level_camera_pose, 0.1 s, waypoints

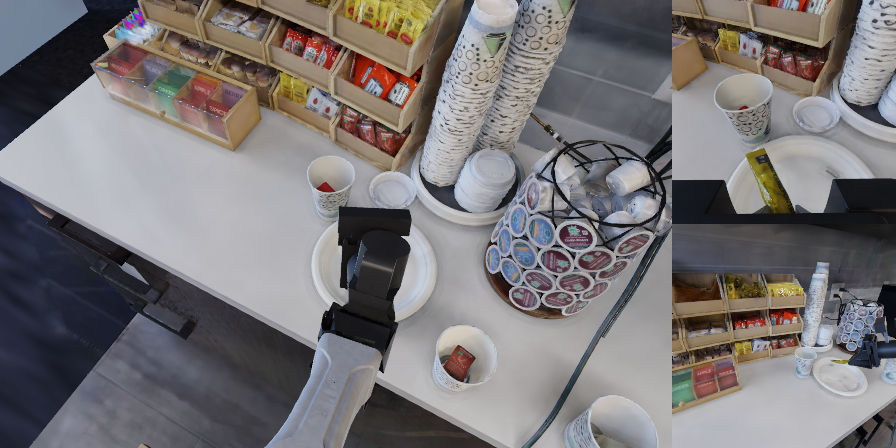R 40 655 353, 1 45 89, 100 4 -3, 20. Camera 769, 0 85 53, 100 0 0
R510664338501545589600504497020

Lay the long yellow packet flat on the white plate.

R515658344510537592599500490013
